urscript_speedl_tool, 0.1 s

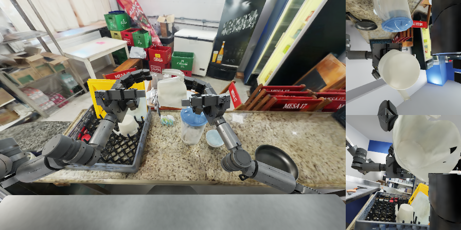R 45 306 374, -98 -6 -19, 19 -56 -81, 107, tips -102 -14 161, -179 -143 139, -149 -159 147, -51 -80 42, -35 -101 42. L -114 286 395, 99 -10 -8, 12 49 86, 141, tips -105 17 159, -185 169 131, -162 192 133, -47 84 40, -28 103 41. Base. Camera 744, 0 73 68, 100 -1 0

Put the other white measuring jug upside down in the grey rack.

speedl(in_tool([-0.001, -0.002, -0.004, 0.00, 0.00, 0.00]), a=5) # right
rq_move(102) # right
set_thumb([0.000, 0.000, 0.000]) # right
set_index([0.000, 0.000, 0.000]) # right
set_middle([0.000, 0.000, 0.000]) # right
set_ring([0.000, 0.000, 0.000]) # right
set_little([0.000, 0.000, 0.000]) # right
speedl(in_tool([0.054, -0.016, 0.056, -0.01, -0.19, 0.03]), a=5) # left
rq_move(43) # left
set_thumb([0.000, 0.000, 0.000]) # left
set_index([0.000, 0.000, 0.000]) # left
set_middle([0.000, 0.000, 0.000]) # left
set_ring([0.000, 0.000, 0.000]) # left
set_little([0.000, 0.000, 0.000]) # left
set_base([0.000, 0.000, 0.00])
